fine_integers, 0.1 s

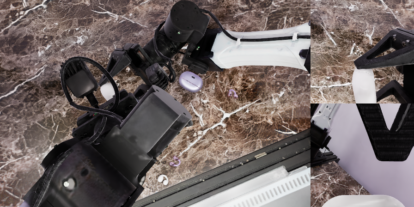R 266 115 212, -43 90 7, 75 31 58, 68. L 235 127 276, 60 -2 -80, 16 -98 15, 40. Camera 124 88 753, 17 -7 -98, -38 -93 0
26618,11490,21170,-4211,-16228,-13769,6832,23500,12721,27569,28828,2978,9556,4024

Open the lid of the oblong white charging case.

27402,11821,22127,-3967,-15215,-14763,6420,23497,12728,27566,28828,2978,9556,4048
